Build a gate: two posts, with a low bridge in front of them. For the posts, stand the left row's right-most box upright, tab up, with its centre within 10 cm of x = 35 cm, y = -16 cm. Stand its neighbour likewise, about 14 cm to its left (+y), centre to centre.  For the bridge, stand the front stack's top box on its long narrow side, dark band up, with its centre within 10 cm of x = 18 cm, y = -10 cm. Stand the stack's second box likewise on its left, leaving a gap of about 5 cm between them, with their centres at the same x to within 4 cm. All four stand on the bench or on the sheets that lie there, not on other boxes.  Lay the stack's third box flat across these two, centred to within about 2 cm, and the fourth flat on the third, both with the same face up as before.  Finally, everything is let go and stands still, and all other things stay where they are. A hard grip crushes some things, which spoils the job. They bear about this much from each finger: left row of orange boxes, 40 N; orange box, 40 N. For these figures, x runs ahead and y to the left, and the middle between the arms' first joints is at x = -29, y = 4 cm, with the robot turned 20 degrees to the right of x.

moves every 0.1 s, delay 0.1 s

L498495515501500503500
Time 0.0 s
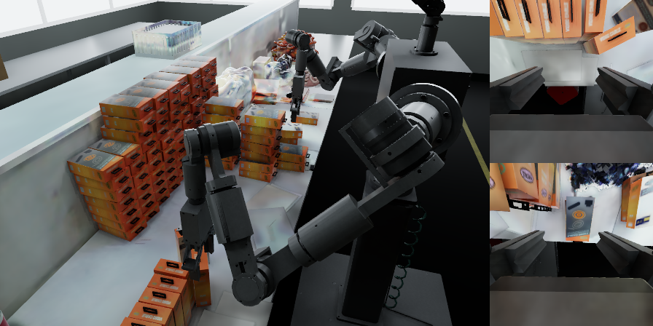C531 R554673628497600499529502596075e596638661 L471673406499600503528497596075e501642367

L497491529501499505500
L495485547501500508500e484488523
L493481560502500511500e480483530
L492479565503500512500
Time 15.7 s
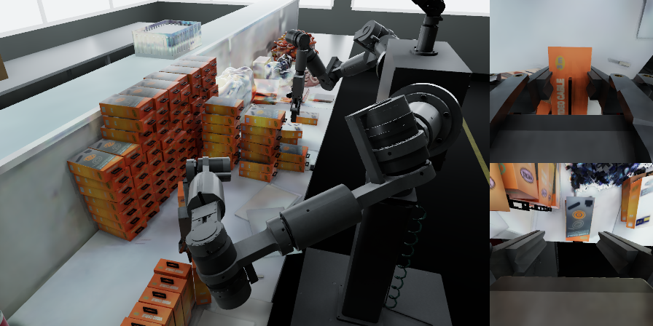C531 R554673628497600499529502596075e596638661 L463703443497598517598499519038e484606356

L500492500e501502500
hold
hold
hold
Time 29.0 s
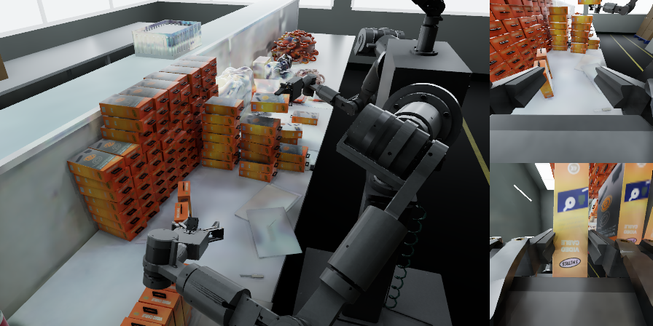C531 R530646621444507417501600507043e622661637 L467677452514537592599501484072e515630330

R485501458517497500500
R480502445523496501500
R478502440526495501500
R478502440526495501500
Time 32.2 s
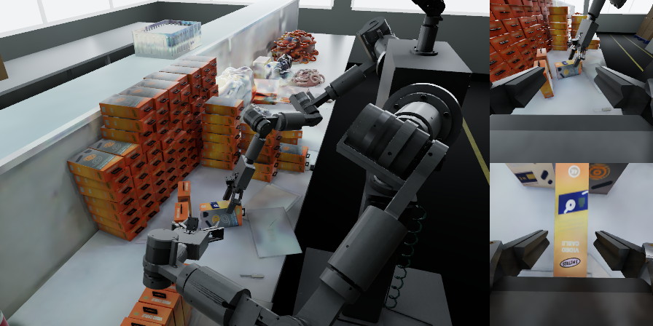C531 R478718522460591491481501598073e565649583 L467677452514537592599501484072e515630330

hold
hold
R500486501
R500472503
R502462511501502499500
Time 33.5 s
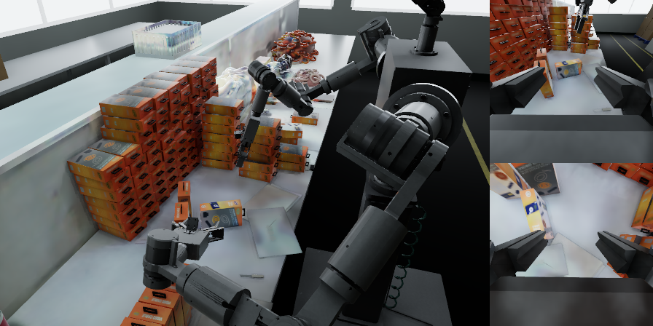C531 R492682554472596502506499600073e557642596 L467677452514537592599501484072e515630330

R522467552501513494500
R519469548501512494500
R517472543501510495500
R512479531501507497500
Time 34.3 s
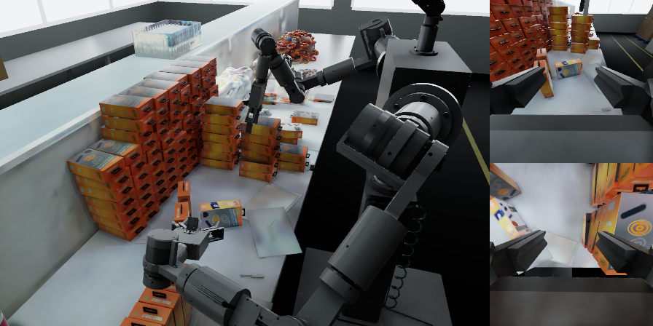C531 R503663583485598510530495595073e551634608 L467677452514537592599501484072e515630330

hold
hold
R499513503
R499526505
R500532508
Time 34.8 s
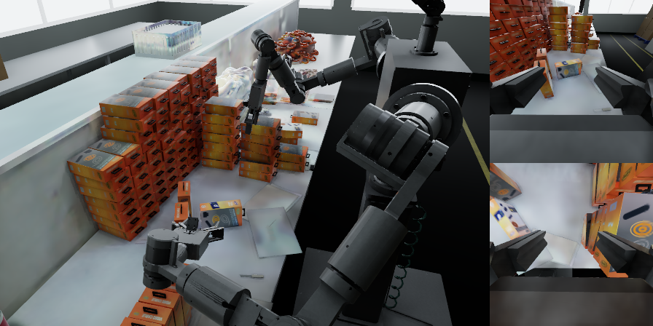C531 R502666584485598509530496595073e552635608 L467677452514537592599501484072e515630330

R501534510500501500500
R506521512
R511508514
R512503514
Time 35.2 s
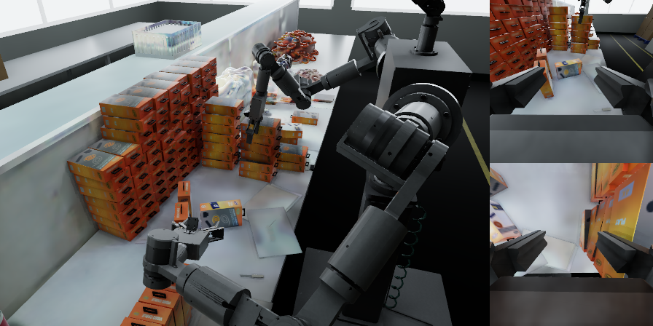C531 R504677588485598510531495595073e559642613 L467677452514537592599501484072e515630330

R512501513
R512500512
R511500512
R511501512
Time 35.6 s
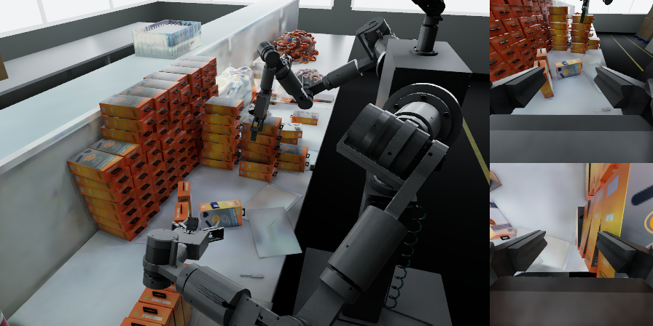C531 R509677594485598510531495595073e563644618 L467677452514537592599501484072e515630330

R511501511e507500517
R505491502e496493509
R499482493
R498473495
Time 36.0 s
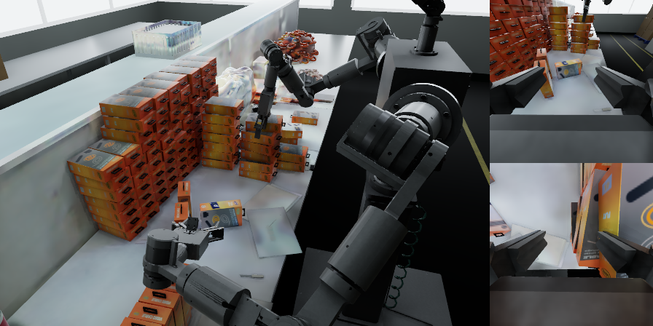C531 R512674596485598510531495595073e562642622 L467677452514537592599501484072e515630330

R500467501498500501500
R503473510493502502500
R507481517488503503500
R512486530480505505500e529505547
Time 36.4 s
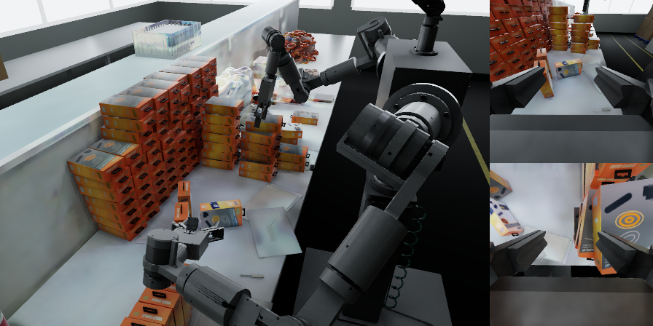C531 R512663597483598503533503595073e560638624 L467677452514537592599501484072e515630330

R515488540473507506500e548511559
R518488547471508507500
R519488548469509508500
R518491543471508508500e567515534
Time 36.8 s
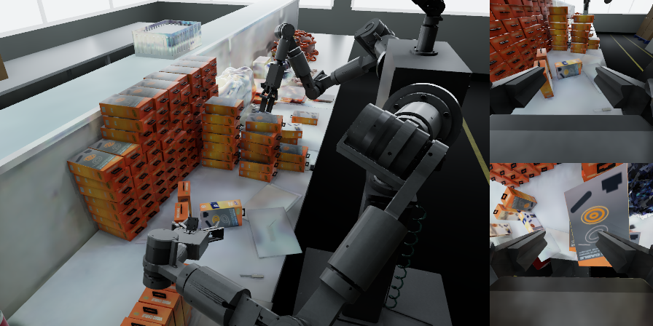C531 R520657617470587462540548578073e582644643 L467677452514537592599501484072e515630330

R516495536473507507500e560512523
R515506527475505509500
R513516515477504512500
R513524509475504516500
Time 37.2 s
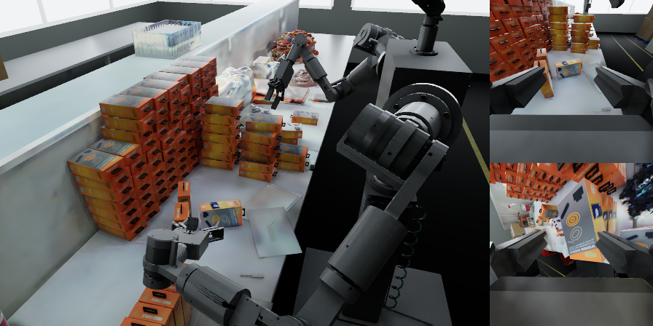C531 R525658629454562436534578552073e605652647 L467677452514537592599501484072e515630330

R514529506473504518500
R513528505473505516500
R511526505474504516500
R508519504481503512500
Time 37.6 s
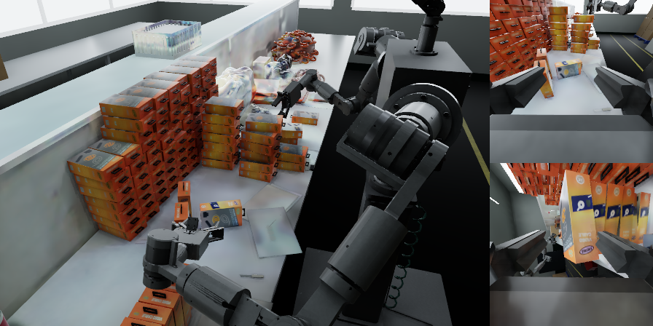C531 R530668631441525424514597521073e619660637 L467677452514537592599501484072e515630330

R506512502488502507500
R503506501494501503500
hold
hold
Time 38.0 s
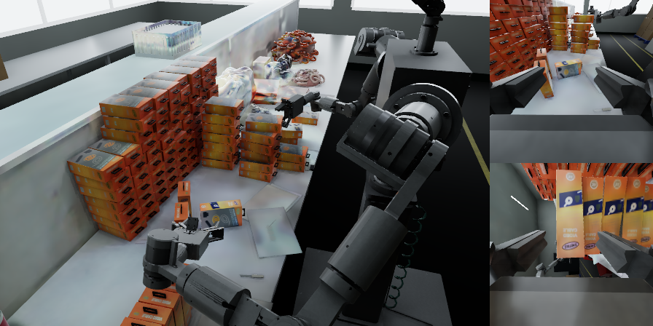C531 R532673632437507423505600505073e620662634 L467677452514537592599501484072e515630330

hold
R492499493500498501500
R484498486499495502500
R483498485498495503500
R485498487498496502500
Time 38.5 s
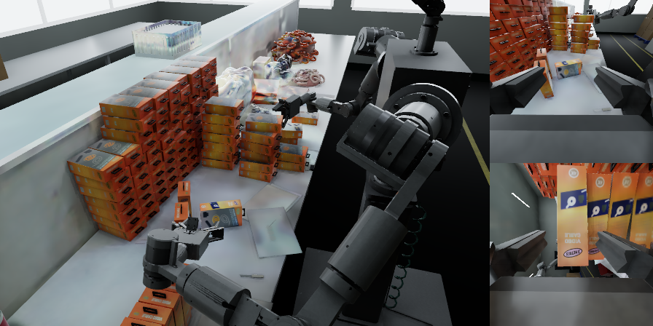C531 R527672628440504420502600503073e616661634 L467677452514537592599501484072e515630330

R492499492499498501495
R498500498500499501495
R499500500500500500491
R500500500500500500491
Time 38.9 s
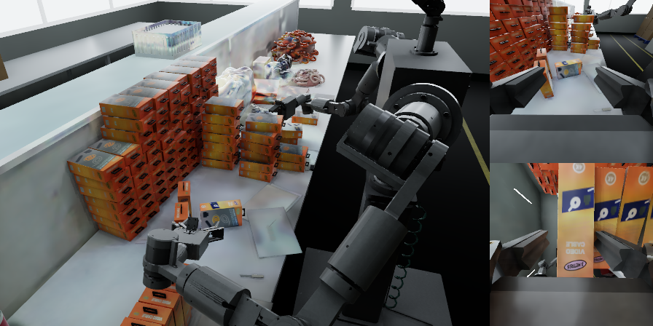C531 R525672626442502418500600502068e613661634 L467677452514537592599501484072e515630330

R500500500500500500491
R500500500500500500491
R500500500500500500491
R500500500500500500491
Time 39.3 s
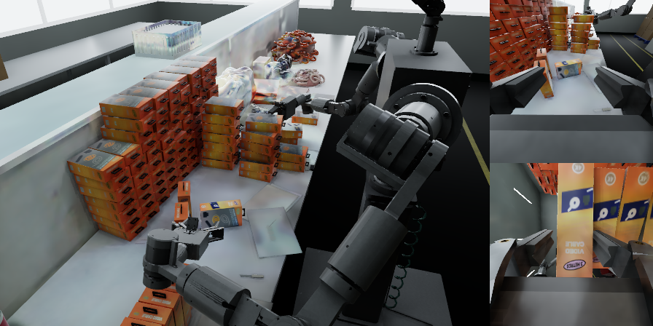C531 R525672626442502418501600503054e613661634 L467677452514537592599501484072e515630330

R500500500500500500491
R500500500500500500491
R500500500500500500491
R500500500500500500491
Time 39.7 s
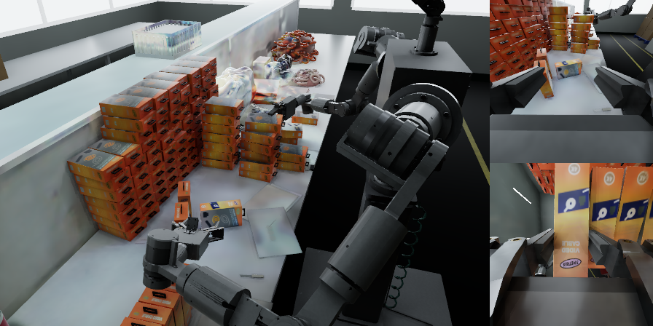C531 R525672626442503418501600503045e613661634 L467677452514537592599501484072e515630330

R500500500500500500491
R500500500500500500495
R500500500500500500495
R500484500500500500495
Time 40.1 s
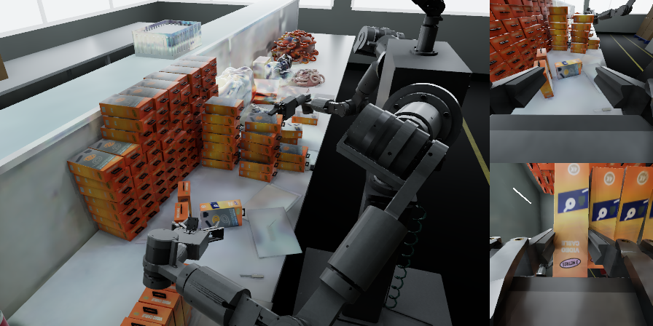C531 R525672626442503418501600503043e613661634 L467677452514537592599501484072e515630330

R500467500500500500505
R500467499
R500471500
R500485500
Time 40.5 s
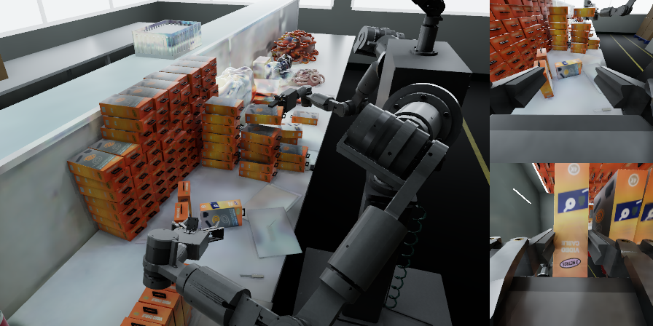C531 R525659626442504418502600503043e612661633 L467677452514537592599501484072e515630330

R500496500
hold
hold
R496500487506499500500
R491501474511498500500
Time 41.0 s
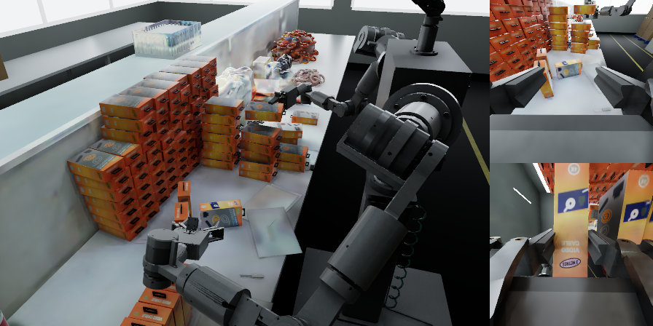C531 R525658625442505418501600505043e611661632 L467677452514537592599501484072e515630330

R485501457517496500500
R481501447522495500500
R479502441525495501500
R478502439525495501500
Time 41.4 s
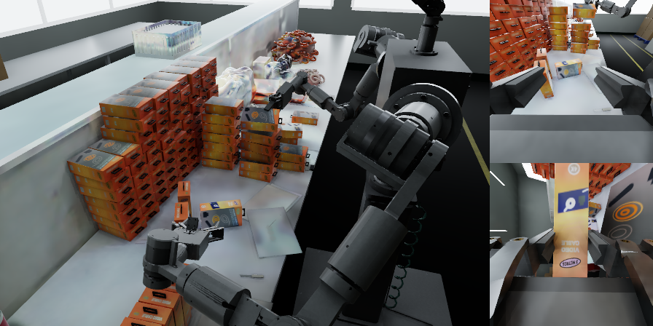C531 R518659607447528420501595532043e607664625 L467677452514537592599501484072e515630330

R478503439524495501500
R478505440524495501500
R478507439523495501500
R479510440521496500500
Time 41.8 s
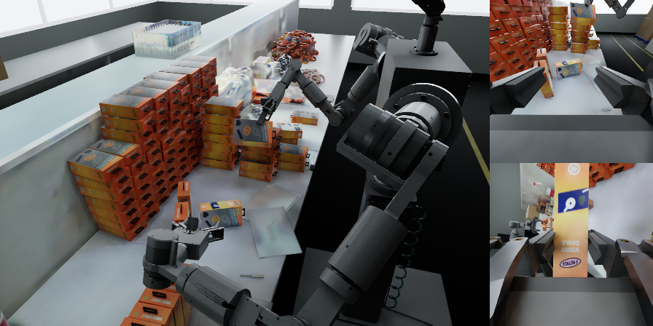C531 R509661581453555431497577564043e598664616 L467677452514537592599501484072e515630330

R480513441520496500500
R479513440519496501500
R480516441518496501500
R480515440518496501500
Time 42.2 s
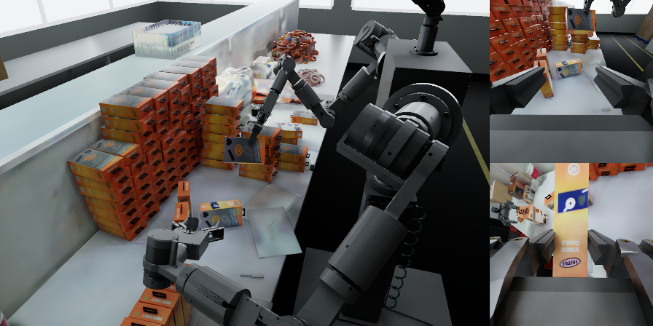C531 R500667555457573447492555583043e585661604 L467677452514537592599501484072e515630330

R480516443518496500500e467483466
R479515440518495501500e465478464
R479514441518496501500
R480514440518496501500
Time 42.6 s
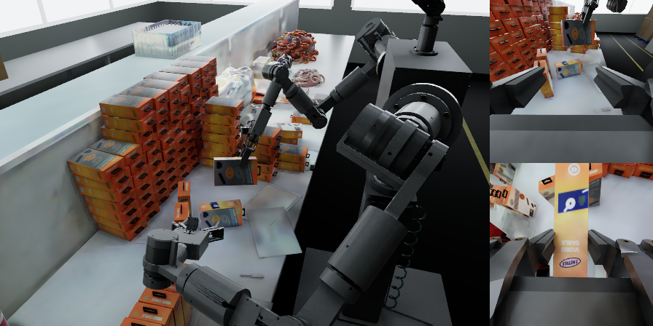C531 R492675530460585466487531594043e571653588 L467677452514537592599501484072e515630330

R480515442518496501500
R482519445517496500500e476463454
R485524455513497501500e485471465
R488531466509498501500
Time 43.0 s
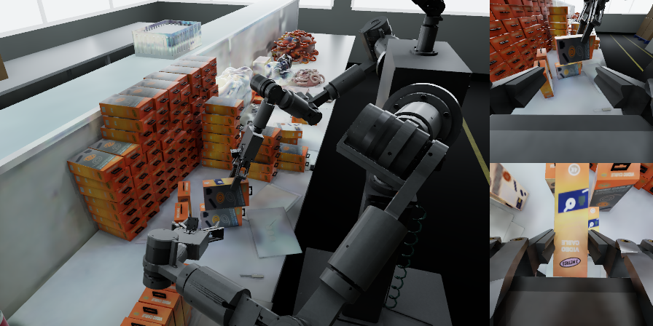C531 R484683506461591486482508598043e562641569 L467677452514537592599501484072e515630330

R492545479505499500500
R497554487502499500500
R497552494
R500548497
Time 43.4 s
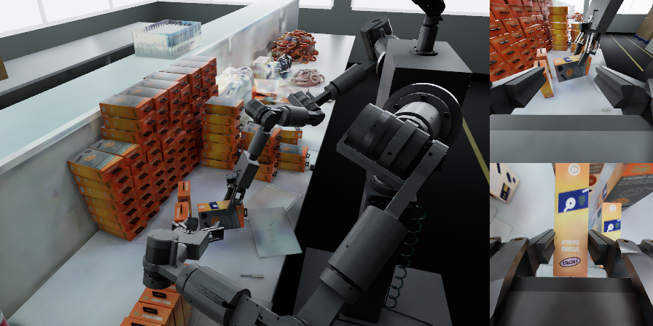C531 R481706498461592491480501598043e563639561 L467677452514537592599501484072e515630330

R500533498
R500520499
R500513500e498500503
R500511500e497500504
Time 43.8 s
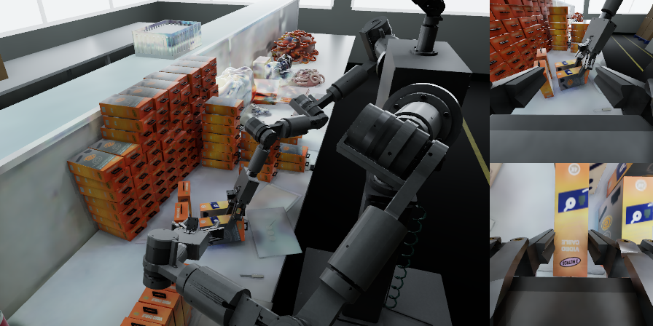C531 R481716497461592492480500598043e565641561 L467677452514537592599501484072e515630330

R499505500
hold
hold
hold
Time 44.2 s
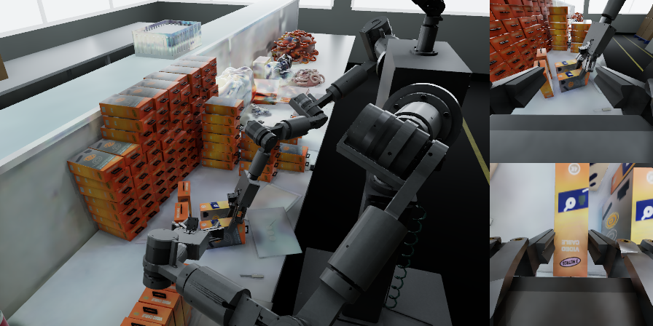C531 R482718496461592491480501598043e565641561 L467677452514537592599501484072e515630330

R500499500500500500531
R501499501500500500531
R500499500500500500522
R500500500500500500505
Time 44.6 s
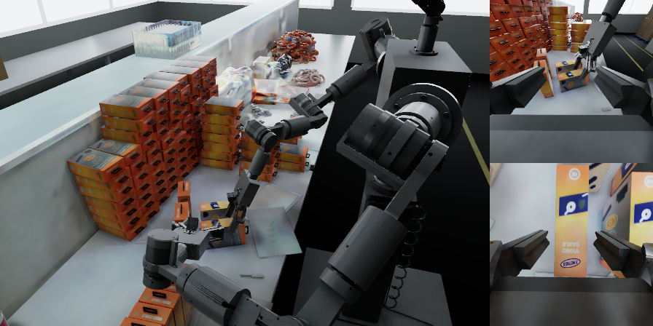C531 R481717496460591491480501598073e565641561 L467677452514537592599501484072e515630330

hold
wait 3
R500485502
R500470504
R501464513500502500500
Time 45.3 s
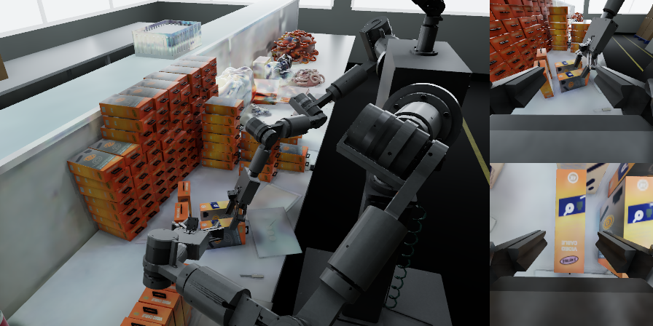C531 R482713497461591491479500598073e564641562 L467677452514537592599501484072e515630330

R503464522501504499500
R507470539501507497500
R510477552500510496500
R511480560500511495500
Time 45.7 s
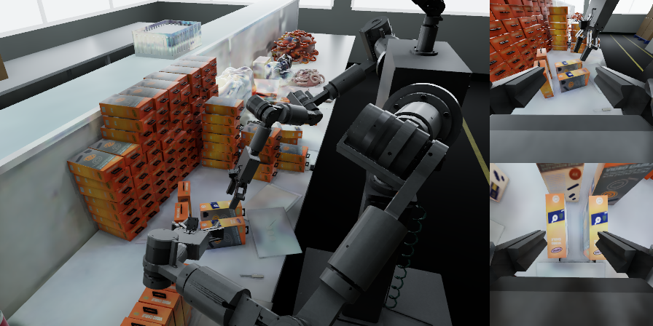C531 R483698509462592495487500599073e561640569 L467677452514537592599501484072e515630330

R513481564501512495500
R513482565501513495500
R513481566501513495500e493501536
R513481567501512495500e493499536
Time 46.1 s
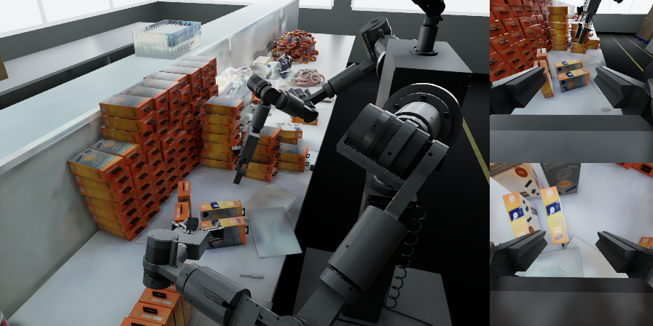C531 R490689540470595503509499600073e559643584 L467677452514537592599501484072e515630330

R513480567501512494500
R513480565500513495500
R513480565500513495500
R512482562501512495500
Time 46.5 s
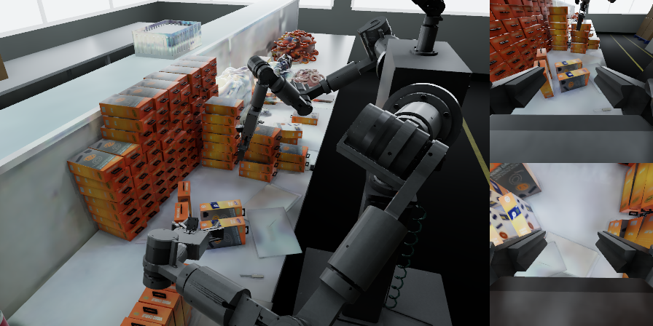C531 R494681564478597508524498597073e557642597 L467677452514537592599501484072e515630330

R511482558501511496500
R508487542500508497500
R505492528500505498500
R503496513
